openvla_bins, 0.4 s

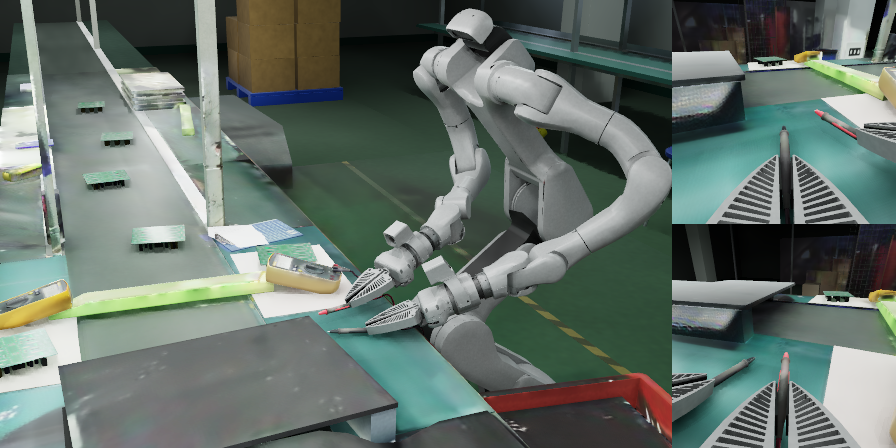R 38 175 1806, -72 53 -44, -64 -27 72, 10. L 80 225 1718, -93 36 6, -7 -34 94, 11. Camera 819, 0 -94 -34

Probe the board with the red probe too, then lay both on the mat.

128 135 129 128 130 128 0 128 130 129 127 129 128 0
